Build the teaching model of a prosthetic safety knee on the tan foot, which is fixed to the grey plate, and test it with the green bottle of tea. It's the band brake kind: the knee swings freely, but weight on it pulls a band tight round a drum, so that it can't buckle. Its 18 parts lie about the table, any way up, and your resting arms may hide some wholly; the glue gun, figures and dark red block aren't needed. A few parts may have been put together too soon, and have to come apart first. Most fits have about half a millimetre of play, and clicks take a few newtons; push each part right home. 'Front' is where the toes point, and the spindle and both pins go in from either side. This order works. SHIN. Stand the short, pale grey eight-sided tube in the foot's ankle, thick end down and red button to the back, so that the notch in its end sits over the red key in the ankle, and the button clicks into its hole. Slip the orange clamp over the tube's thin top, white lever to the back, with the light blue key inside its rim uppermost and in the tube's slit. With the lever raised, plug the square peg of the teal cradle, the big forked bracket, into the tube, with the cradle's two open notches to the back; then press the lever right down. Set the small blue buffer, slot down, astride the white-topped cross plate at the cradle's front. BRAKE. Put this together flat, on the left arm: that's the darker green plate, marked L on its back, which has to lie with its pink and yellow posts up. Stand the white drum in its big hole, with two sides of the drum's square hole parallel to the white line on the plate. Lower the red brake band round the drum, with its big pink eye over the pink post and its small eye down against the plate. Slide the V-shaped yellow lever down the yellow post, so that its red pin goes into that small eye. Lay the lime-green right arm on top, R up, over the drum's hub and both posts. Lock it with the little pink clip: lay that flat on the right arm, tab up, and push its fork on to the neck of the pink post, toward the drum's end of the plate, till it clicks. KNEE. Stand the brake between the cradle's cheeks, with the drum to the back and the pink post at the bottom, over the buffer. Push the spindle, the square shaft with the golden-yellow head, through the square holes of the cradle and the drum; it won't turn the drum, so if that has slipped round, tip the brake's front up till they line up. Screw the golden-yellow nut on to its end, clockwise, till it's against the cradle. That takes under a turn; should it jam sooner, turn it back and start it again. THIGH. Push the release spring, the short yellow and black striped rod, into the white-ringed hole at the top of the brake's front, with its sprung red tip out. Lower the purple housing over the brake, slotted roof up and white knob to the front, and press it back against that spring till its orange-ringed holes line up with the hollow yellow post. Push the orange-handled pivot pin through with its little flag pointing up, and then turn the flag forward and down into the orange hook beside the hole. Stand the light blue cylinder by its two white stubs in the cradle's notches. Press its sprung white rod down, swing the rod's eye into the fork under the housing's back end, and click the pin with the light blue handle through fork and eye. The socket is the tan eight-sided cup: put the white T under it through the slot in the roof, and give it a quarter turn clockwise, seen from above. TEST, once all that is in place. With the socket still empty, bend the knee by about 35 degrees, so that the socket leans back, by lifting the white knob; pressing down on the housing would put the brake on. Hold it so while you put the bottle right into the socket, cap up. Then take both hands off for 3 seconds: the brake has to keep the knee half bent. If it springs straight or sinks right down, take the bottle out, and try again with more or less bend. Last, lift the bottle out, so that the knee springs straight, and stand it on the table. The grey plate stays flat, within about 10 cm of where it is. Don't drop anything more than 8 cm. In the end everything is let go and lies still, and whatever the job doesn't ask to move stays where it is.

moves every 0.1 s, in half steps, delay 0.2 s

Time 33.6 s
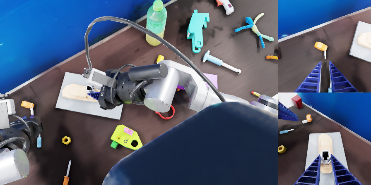C573 R461704315420558514517501599025e577656280 L414711295486576563598500521021e448658192

R503506499
R503506499
R503506499
R503506499
R503506499
R503506499
R504508500
R505510498
R505510498
R505508498
R505508498
